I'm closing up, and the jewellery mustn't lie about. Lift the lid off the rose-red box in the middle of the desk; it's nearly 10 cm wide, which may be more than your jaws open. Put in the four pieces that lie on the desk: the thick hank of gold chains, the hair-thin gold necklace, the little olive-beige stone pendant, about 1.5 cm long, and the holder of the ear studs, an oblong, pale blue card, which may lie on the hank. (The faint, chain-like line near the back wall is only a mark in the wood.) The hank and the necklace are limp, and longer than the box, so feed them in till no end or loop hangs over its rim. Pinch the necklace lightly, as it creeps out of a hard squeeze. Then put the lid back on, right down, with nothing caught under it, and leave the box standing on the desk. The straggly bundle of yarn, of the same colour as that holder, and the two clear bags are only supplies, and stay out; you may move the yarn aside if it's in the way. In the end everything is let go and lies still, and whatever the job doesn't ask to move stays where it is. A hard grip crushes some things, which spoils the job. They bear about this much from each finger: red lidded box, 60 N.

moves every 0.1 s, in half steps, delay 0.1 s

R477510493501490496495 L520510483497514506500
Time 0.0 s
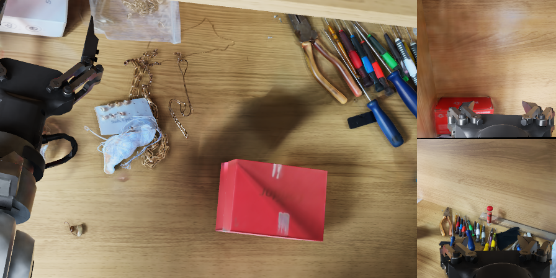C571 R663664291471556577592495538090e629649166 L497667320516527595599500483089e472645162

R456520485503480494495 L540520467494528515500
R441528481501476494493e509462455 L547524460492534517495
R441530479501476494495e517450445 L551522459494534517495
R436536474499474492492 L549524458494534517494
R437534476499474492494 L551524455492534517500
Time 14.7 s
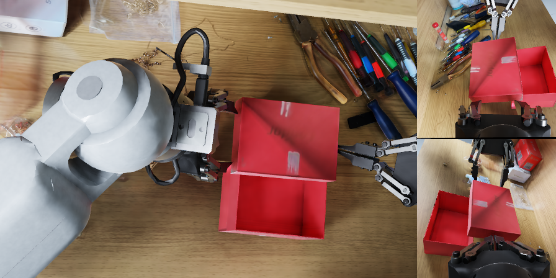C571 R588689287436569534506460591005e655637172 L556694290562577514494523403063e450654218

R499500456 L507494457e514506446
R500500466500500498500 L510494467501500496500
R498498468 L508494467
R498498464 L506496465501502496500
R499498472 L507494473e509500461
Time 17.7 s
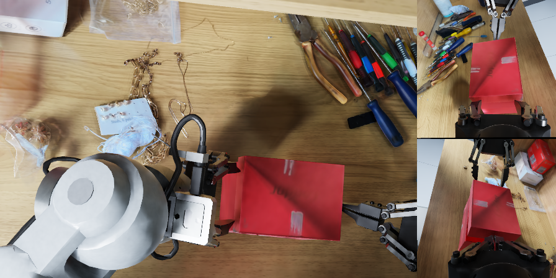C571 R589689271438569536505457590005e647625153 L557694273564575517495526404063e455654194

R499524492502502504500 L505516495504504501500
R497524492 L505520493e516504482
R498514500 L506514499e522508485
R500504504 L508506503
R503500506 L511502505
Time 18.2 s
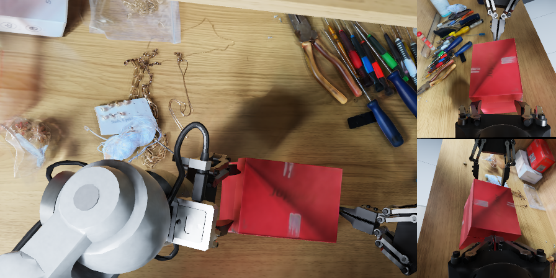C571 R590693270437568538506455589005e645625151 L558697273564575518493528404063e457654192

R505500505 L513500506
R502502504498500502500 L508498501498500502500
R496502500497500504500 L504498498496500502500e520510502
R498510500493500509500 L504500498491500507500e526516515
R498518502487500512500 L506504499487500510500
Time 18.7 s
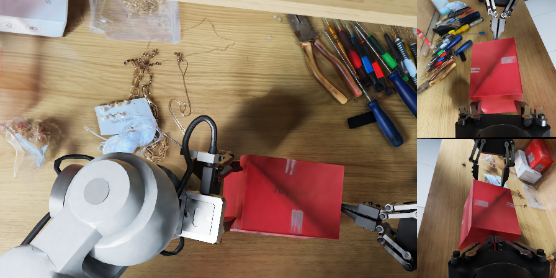C571 R590694271436567537508457590005e646626153 L559697274562577516492526404063e459656194

R500526502491500509500 L506514501491502507500
R498528502495498505500 L506522501494502503500
R496530499 L504530498
R496528500 L504528500
R496520499 L503520496
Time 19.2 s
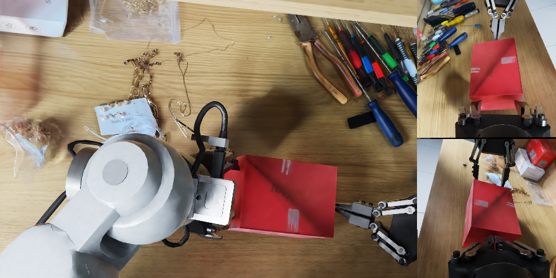C571 R591700272432566533509463592005e649629157 L559702274558581511491520403063e462659199

R496518499 L503516496
R496518499 L504516498
R498514498 L503516496
R502508498 L500508496
R503504496 L496504497
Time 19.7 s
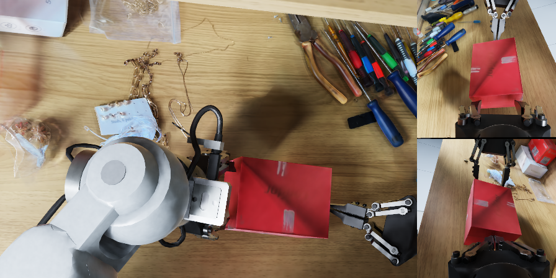C571 R591703272432566533509463592005e648631158 L559705275558580511491521403063e462658197

R508502497 L492502497
R512502497 L488502497
R518504500 L486502500
R516506500 L488504501
R512506501 L492504501
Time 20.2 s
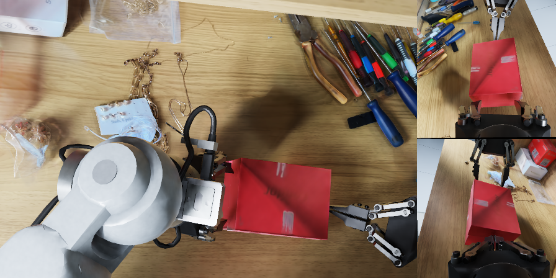C571 R591703271431565533509463592005e649630158 L558705274559580511491520402063e461658197

R510506499 L494504501
R510506499 L494504501
R510506501 L494504501
R506504501 L496504500
R504502501 L496504500
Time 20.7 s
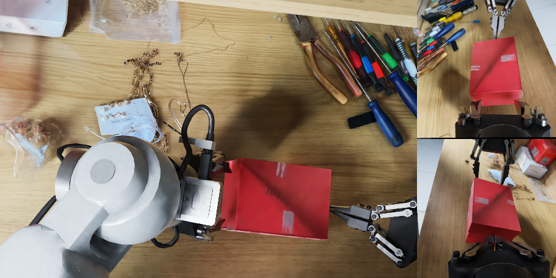C571 R592703271432565533509463593005e649629157 L557705274559580511491520402063e461657197

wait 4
R519474494500500500509 L481474496
R539448489500500500509 L463446490
R551428476502500500540 L456422473
R554420461500500498540 L456414455
R533452470500500498540 L478444468
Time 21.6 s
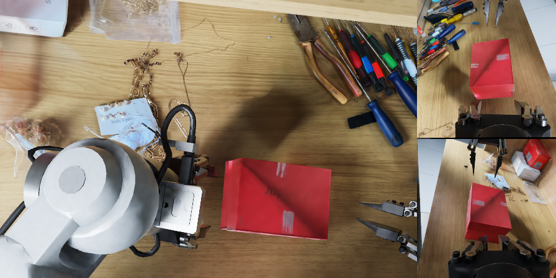C571 R600692268432565533510463592032e651624154 L549695270558581510491519402063e455654194

R511486489500498498525 L495478493e484490498
R498498496500500500514 L502496498e490496503
R498498498500500500505
L504496500
L504496501
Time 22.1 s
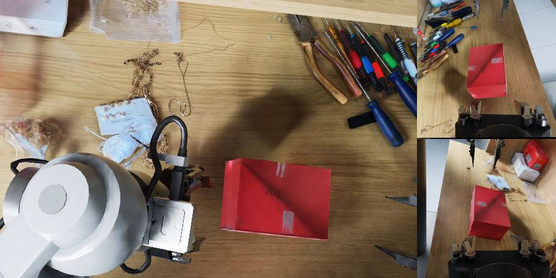C571 R603689265432566533509463593066e651618151 L547691267558581511491520402063e451651192

L502496502
hold
hold
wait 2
R485512512498500500460 L514510512
R472524522498500500460 L525518527498498500500
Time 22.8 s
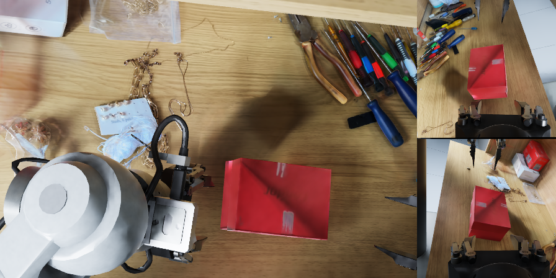C571 R603689266432566533509464593061e652619152 L548690268559580511491520402063e452652193

R465528524498498500460 L528528529
R464530522498498498471 L528530529496500499500
R468534520498498498483 L525534523
R470534518498500500493 L522538517
R477538511 L519542508
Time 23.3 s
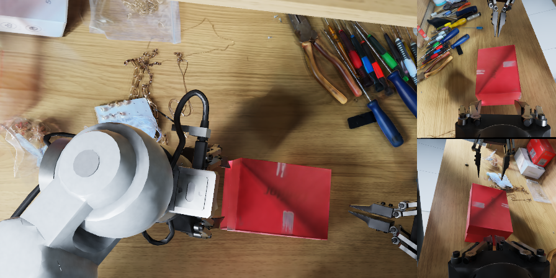C571 R595697271433568531509466594007e653626157 L555696274559580510492518402063e458657199

R481540506 L516542502
R484528502 L514530498
R486512502 L514516496
R484504502 L514508496
R482502502 L512504499
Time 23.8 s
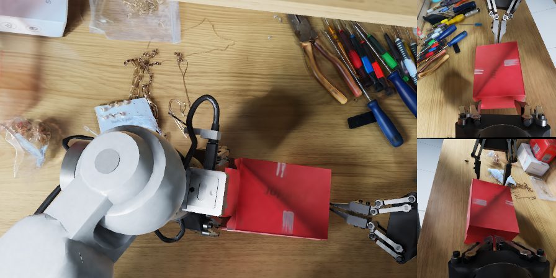C571 R591703272433568531509466594006e652629160 L559703275559580509491518402063e462659200

R486494502 L508498499
R488488499 L508492497
R488472499 L507476495
R490456499 L507458495
R490446499 L510448497
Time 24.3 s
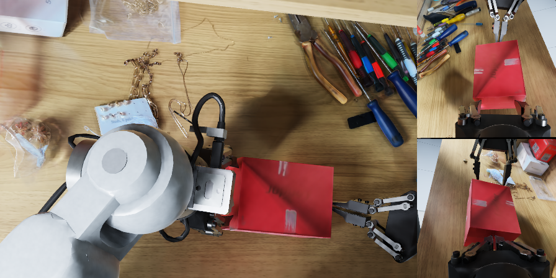C571 R591700272434568531509467594006e651629159 L559701275558581509492517402063e462659201

R490444499 L510446497
R490450499 L508452497
R490456499 L508458497
R490474497 L507474495
R490488497 L507488495
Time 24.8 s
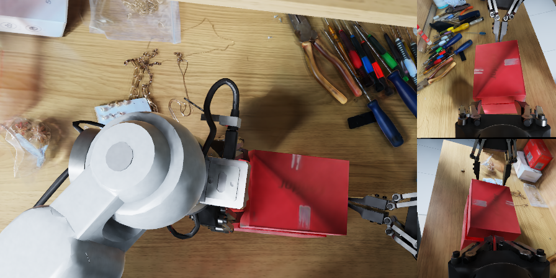C571 R591690272434568531509466594006e653627159 L559690276558581510492517402063e462660206

R490494497 L507496493
R488494497 L507498495
R488494497 L507498495
R488494497 L507498495
R488494497 L507498495
R488494497 L507498495
R488494497 L507498495
R488494497 L507498495
R488494497 L507498495
R488494497 L507498495
R488494497 L507498495
R487494528 L505498524
R485494558 L503498554
R486494546 L503498544
R486496546 L503502544
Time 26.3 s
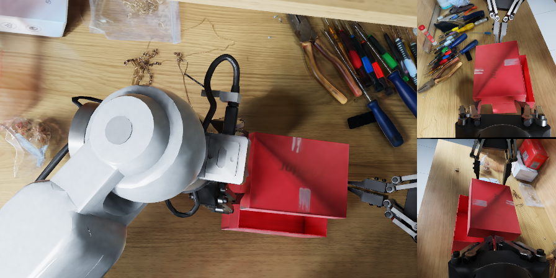C571 R591690279434568531510466594006e656630165 L559689282558581510492518402063e463660212

R485500558 L505502556e497498561
R485498556 L505500554e491494562
R483502555 L500510552
R483512560 L501518558
R486508554 L504514550
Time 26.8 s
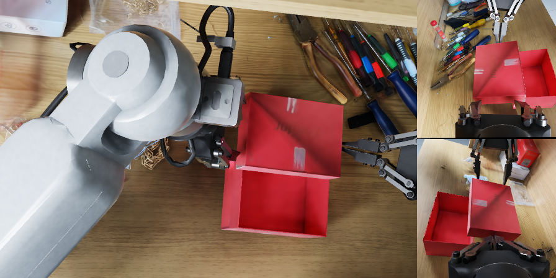C571 R590691292434568531510466594006e659637178 L558691296558581510492518402063e463660223

R486520550500498504500 L504522546e496490547
R486534552 L504536550498502500500e492488549
R485530540 L501534540
R486540532 L504544530
R489554526 L505554524
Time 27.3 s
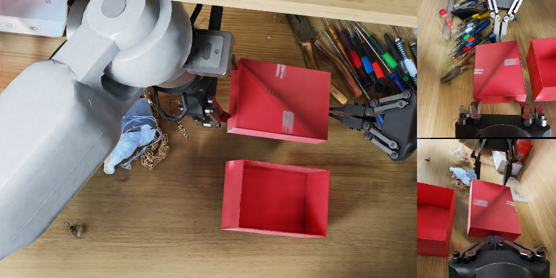C571 R589698305433568531510466594006e658644191 L557698308558581509491518402063e463658232

R488550518 L504552516e497496512
R489542509e467530508 L505544505e493494511
R486538502e462530501 L504540501
R488532501 L506536497
R490520501499500504500 L507524495
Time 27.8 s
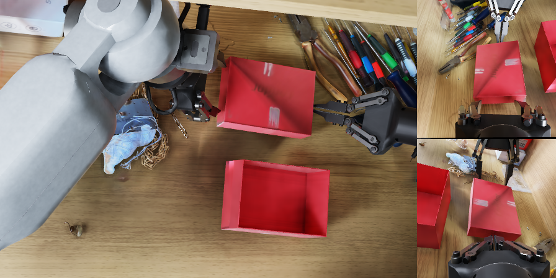C571 R589710308433568531510466594006e653650194 L557709312558581509491518402063e463658234

R490518499 L507520495
R490518497e473516497 L507518495
R490516497e471518495 L507518493e499498504
R494506501 L503508496e493496507
R498498498 L498500496
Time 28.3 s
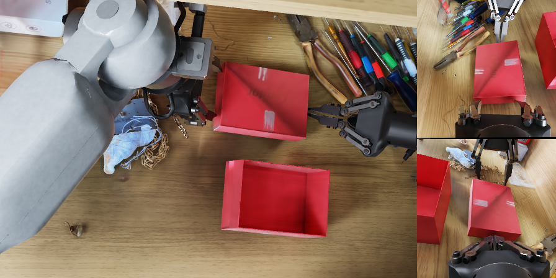C571 R589714308433567531510467594006e649652194 L557714312558581509491517402063e463658233

R502498498 L496498499
R508500499 L494500499
R512500499 L490500499
R510502499e493502495 L492500499
R506502499e492504497 L496500499
